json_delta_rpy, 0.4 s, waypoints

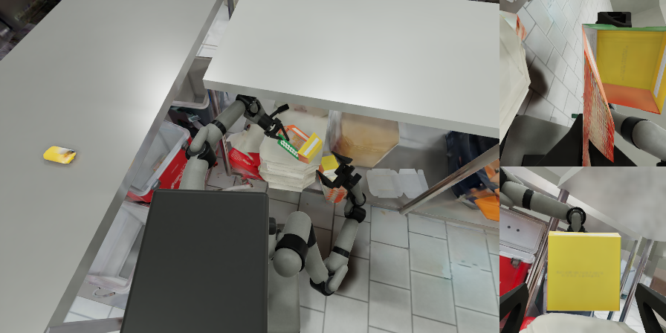R 314 -307 580, 47 77 44, 71 -62 33, 89. L 427 -160 570, -53 -78 -34, -47 -7 88, 1. Camera -170 -43 1449, 47 3 -88, 3 -100 -2

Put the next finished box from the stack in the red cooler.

{"right": {"position": {"x": -2.9, "y": -3.0, "z": -2.2}, "rotation": {"roll": 1.0, "pitch": 0.4, "yaw": -0.4}, "grip": 1.00}, "left": {"position": {"x": -0.4, "y": -0.4, "z": -0.4}, "rotation": {"roll": 0.0, "pitch": -0.6, "yaw": -0.5}, "grip": 0.00}}
